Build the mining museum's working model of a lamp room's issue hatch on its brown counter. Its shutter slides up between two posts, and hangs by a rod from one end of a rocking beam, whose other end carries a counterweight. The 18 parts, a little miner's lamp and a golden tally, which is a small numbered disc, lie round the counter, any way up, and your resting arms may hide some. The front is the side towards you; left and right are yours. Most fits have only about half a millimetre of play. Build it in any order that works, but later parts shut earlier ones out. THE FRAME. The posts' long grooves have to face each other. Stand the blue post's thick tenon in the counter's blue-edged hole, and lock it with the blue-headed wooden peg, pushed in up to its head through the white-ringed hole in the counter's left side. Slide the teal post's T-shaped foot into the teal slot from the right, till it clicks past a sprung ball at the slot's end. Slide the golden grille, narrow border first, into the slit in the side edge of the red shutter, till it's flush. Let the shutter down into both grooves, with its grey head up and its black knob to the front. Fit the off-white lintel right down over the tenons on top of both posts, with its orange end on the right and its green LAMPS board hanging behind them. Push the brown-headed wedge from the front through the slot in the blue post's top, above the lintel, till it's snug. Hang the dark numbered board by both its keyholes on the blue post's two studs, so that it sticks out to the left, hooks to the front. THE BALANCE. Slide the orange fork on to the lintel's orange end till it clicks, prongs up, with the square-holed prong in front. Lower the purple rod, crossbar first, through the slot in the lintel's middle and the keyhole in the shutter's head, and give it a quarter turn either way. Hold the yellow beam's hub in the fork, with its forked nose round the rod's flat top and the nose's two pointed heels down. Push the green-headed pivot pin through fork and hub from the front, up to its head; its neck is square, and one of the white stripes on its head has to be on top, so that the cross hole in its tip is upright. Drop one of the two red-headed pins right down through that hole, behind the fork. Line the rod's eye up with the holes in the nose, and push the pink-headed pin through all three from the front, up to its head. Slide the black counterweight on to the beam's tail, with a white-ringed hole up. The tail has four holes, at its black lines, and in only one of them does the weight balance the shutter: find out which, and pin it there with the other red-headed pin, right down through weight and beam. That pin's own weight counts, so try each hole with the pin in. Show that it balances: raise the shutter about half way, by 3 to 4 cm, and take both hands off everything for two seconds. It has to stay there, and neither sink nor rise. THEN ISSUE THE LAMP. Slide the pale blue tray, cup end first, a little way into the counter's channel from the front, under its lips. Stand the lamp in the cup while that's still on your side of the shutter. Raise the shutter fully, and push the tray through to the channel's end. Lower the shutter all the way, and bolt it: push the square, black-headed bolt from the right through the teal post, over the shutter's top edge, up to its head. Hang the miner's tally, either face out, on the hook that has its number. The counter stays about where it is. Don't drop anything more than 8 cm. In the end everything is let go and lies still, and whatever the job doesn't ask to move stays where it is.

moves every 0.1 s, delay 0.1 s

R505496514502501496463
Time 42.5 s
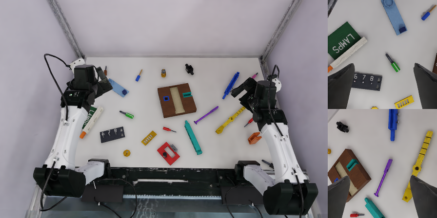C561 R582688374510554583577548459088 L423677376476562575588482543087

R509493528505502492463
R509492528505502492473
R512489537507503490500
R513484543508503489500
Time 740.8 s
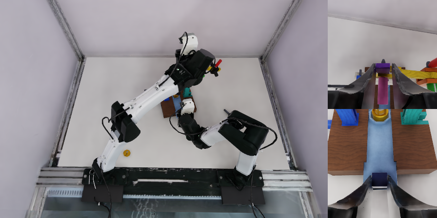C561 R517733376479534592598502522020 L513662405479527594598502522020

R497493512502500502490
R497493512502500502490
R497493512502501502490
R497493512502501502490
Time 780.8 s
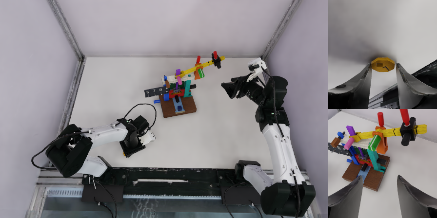C561 R560665377442513581582512557049 L453743327500600500547500412033

hold
hold
hold
L498489502501500501490
L497477503502501502490
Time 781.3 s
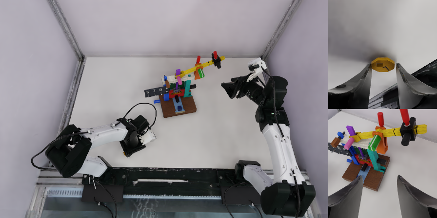C561 R560665377442513581582512557049 L453742328500600500547500412033

L504471515508502501490
L509471526514504500490
L508480526513504501490
L510491530516506502490
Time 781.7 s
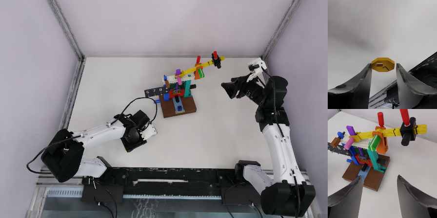C561 R560665377442513581582512557049 L456733334503599510546507412033

L514498536520507503490
L513501532518506502490
L519500539522506501490
L522499543524505501490
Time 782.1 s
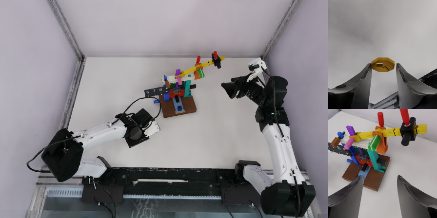C561 R560665377442513581582512557049 L458732340503598521542518411033

L519499537521505501490
L522497539523504501490
L524493542526503500490
L520495535522503500490
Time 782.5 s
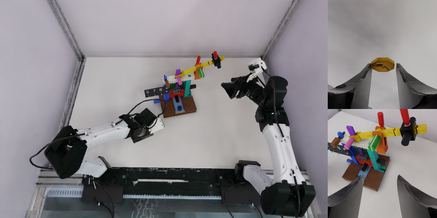C561 R560665377442513581582512557049 L463732349504592538539534414033

L524491537524502500490
L525488539526501499490
L530484541530500498490
L533479542532500497490
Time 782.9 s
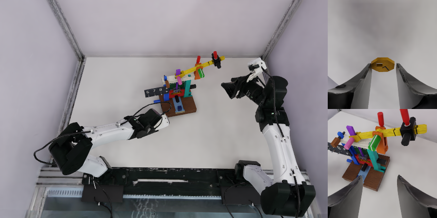C561 R560665377442513581582512557049 L470730357506584555536549421033

L532473542534498495490
L531470540534496494490
L529467537534494493490
L527465533534492492490
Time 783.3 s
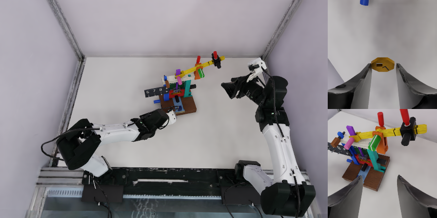C561 R560665377442513581582512557049 L479725367509566574538567436033

L525463529533491491490
L523460526533489489490
L519459522532487487490
L516458519531485486490
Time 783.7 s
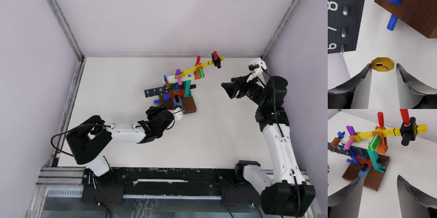C561 R560665377442513581582512557049 L486718375508544589544579457033

L512458515530484484490
L509459511529482483490
L504462506527481481490
L501466501525480480490
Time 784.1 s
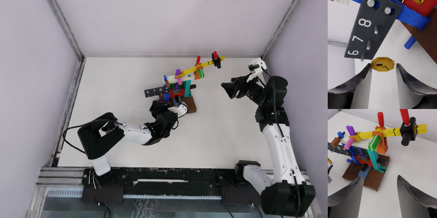C561 R560665377442513581582512557049 L490710379500521598555582482033

L500475499521482480490
L501484497518485481490
L498491500513489485490
L496495501509492489490
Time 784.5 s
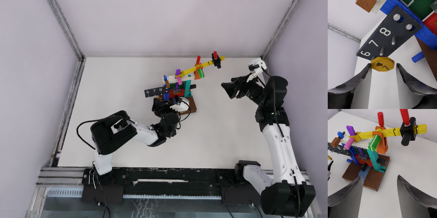C561 R560665377442513581582512557049 L491706381488505599565575504033

L495496503506494492490
L495497505505495493490
L494500507503495495490
L493503507502496496490
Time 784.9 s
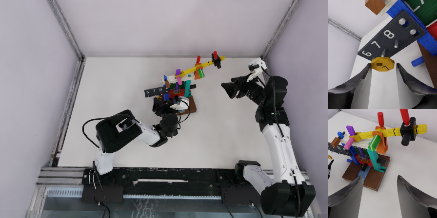C561 R560665377442513581582512557049 L491705381485501599569571510033

L493503507502496497490
L495503504502497497490
L498502502502498497490
L499501500502498497490
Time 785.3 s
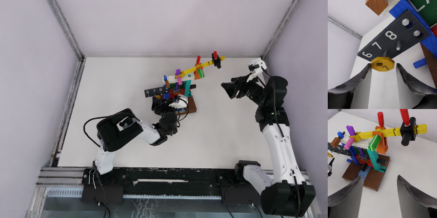C561 R560665377442513581582512557049 L489705383482500598569571512034

L499500500502498497490
L499500500502498497490
L499501500502498497490
hold
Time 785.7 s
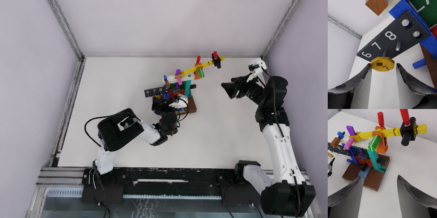C561 R560665377442513581582512557049 L489705383482500598570570513034

hold
hold
hold
hold
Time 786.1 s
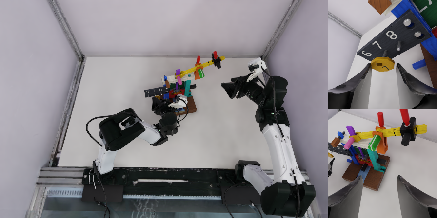C561 R560665377442513581582512557049 L489705383480499598571568515034

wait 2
L499501502500499499490
L497502503501498498490
L497504504
L495506505499498498490
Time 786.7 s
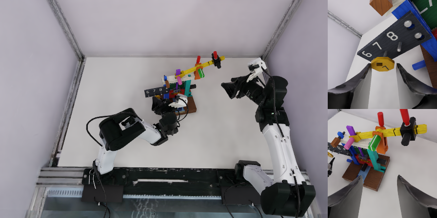C561 R560665377442513581582512557049 L489705383480499598572568516034

L495507505
L496506506
L498504504
L500504503
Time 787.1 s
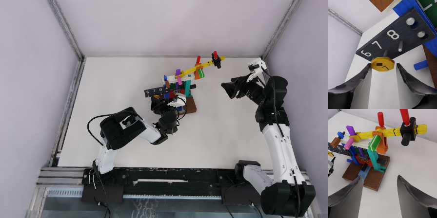C561 R560665377442513581582512557049 L487707385477499597571568517034

L501504502
L501504501
L501504501
L501504501
L501504501
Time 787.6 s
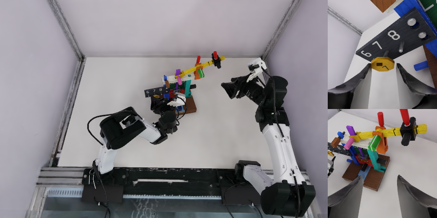C561 R560665377442513581582512557049 L487707385477499597572567517034

L501503501
L501502501
hold
hold
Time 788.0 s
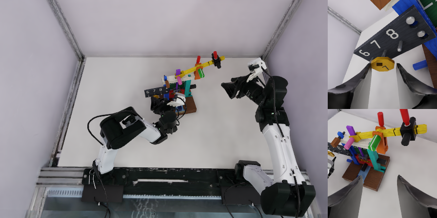C561 R560665377442513581582512557049 L487708385477500597572567517034

hold
hold
hold
hold
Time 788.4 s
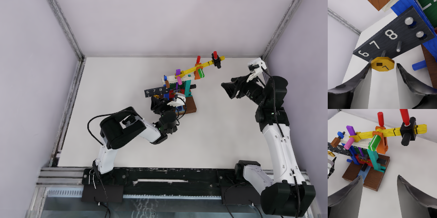C561 R560665377442513581582512557049 L487708385478500598572567516034

hold
L500500501
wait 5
L500500502500501501490
L500500502499502502490
L500500503
L500501503
L499500502
L499500502
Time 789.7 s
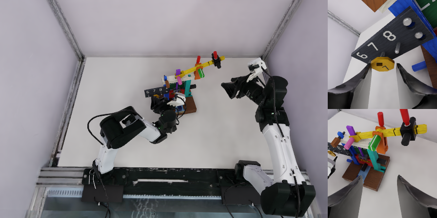C561 R560665377442513581582512557049 L487708386479500598572568515034

hold
hold
hold
hold
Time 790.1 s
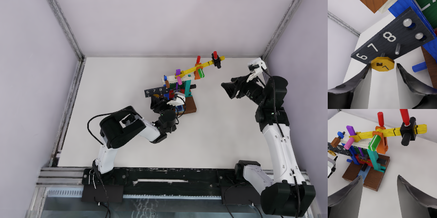C561 R560665377442513581582512557049 L487708387480500598572568515034

L500500501
L499500503500500500490
L499500504
L500501505
L500502505
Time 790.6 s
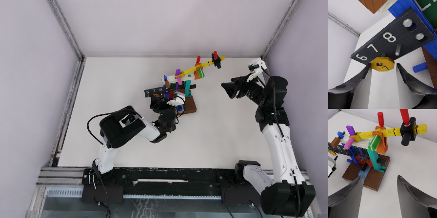C561 R560665377442513581582512557049 L487708388479501598572568515034

L500503506
L500503506
L500502507
L500502507
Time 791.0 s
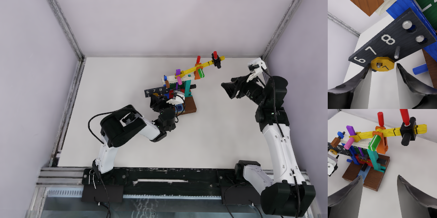C561 R560665377442513581582512557049 L486709389479501598571569514034

L499502507
L499501505
L500501503
hold
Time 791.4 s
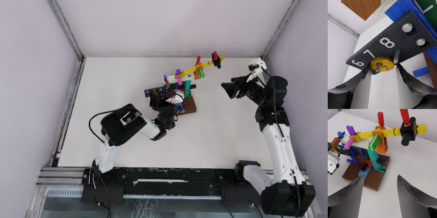C561 R560665377442513581582512557049 L486710391479501598571569514034

hold
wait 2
L500499500501499499519
L499499500501499499519
L499499500501499499518
